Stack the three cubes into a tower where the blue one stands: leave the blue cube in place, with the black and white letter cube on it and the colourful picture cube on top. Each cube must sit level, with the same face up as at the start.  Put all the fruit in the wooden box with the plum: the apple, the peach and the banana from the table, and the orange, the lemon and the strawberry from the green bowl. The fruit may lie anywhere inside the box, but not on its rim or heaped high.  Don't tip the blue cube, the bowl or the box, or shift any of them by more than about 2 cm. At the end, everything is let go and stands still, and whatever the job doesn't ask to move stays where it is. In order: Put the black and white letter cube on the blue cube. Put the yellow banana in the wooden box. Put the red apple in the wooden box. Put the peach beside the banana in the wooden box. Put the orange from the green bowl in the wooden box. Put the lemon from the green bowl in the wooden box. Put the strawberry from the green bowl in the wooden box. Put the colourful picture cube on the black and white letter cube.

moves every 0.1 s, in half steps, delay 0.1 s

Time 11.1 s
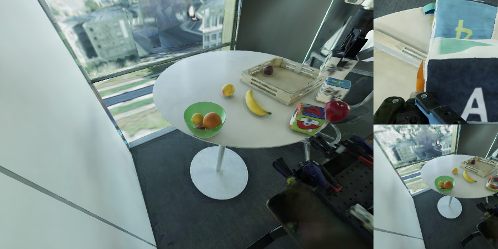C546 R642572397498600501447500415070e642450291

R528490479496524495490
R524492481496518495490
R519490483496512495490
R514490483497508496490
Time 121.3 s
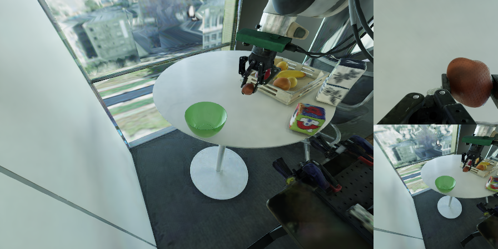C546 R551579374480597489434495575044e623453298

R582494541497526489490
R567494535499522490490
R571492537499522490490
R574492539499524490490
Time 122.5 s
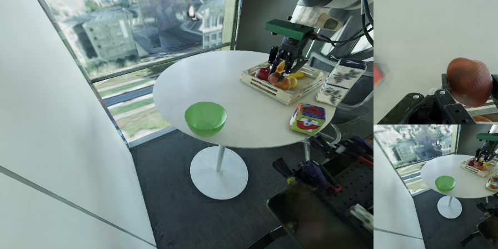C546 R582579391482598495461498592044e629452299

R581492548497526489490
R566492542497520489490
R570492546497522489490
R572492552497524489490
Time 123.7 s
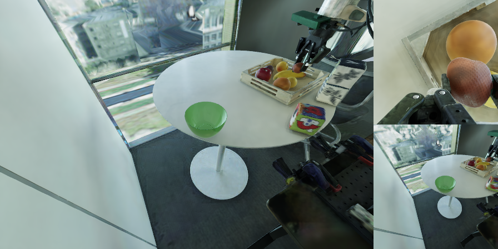C546 R613578406486599500495500600044e633454304

R579518560494532485490
R579522563493534487490
R566520555493528487490
R567528556493532487490
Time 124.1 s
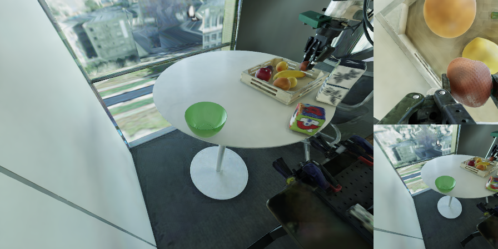C546 R623580412489599501511501599044e633455309

R569534557494536485490
R569546557494540485490
R566554558495542484490
R555564554497544485490
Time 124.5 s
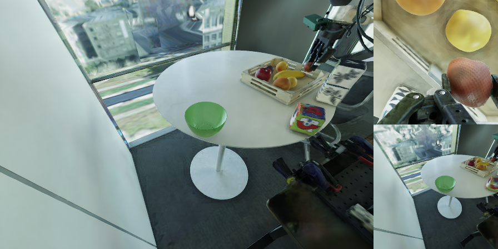C546 R632584416492600500528502596044e632458315

R543568549497544485490
R529568542499540486490
R518562538500534488490
R511546534500524491490
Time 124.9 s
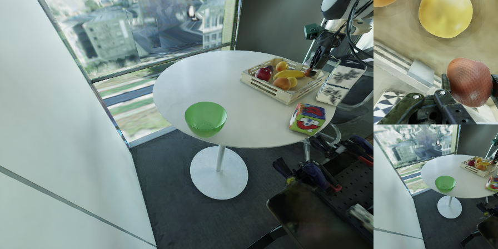C546 R638594419496600500547502589044e631462321

R506536531499516493490
R501530531501510494490
R500526530501506494490
R499520527501504494490
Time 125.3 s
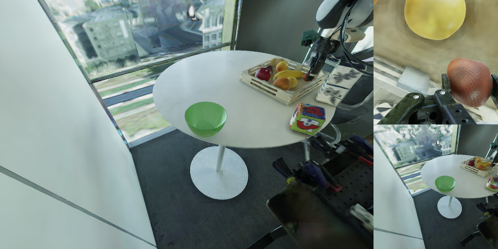C546 R640599420498600499553502585044e629464325

R497520526
R497522526
R497522526
R497524526
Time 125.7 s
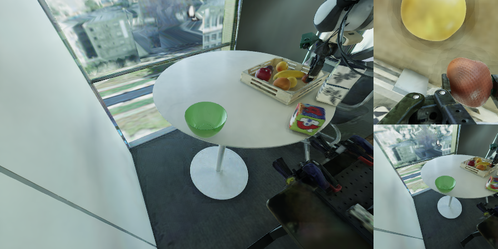C546 R640601420499600499553501585044e629465326

R496522528
R494518527
R494512527
R494510527501502498516
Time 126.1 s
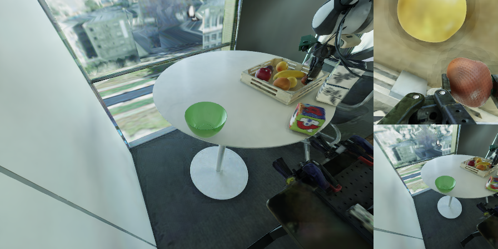C546 R640603420499600499553501585044e628466328

R494506527501502498516
R495506525502502497516
R497506521502500497510
R497508514
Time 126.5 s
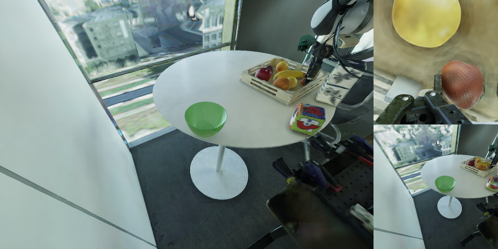C546 R640604422499600500554501584059e628467329

R501506507
R503502502
R504498500
R505496498
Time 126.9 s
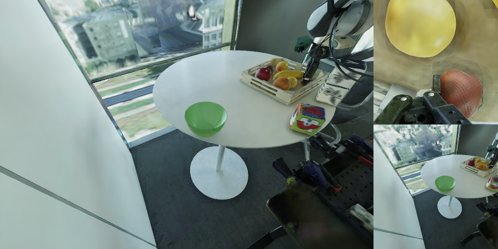C546 R639605423500600500554500584060e627468330

R504496497
R502496497
R499496497
R497498496
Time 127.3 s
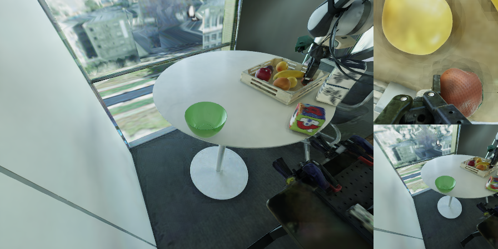C546 R640605424500600500554500584060e627468330

R497498496
R500498496
R500498496
R500498496
R500498496
R500498496
R500498496
R500498496
R500498496
R500498496
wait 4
